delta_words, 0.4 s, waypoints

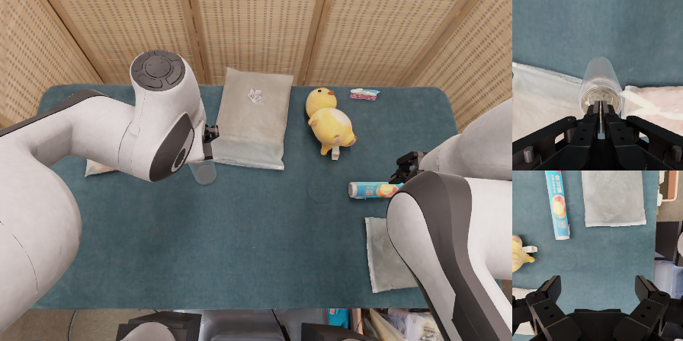R 280 546 148, 0 100 2, -5 2 -100, 85. L -128 646 319, -3 99 16, -99 0 -17, 2. Camera 866, 3 93 37, 100 -3 0

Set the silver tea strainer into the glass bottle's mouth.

L down 12 away 1 tipaway 0 close 2
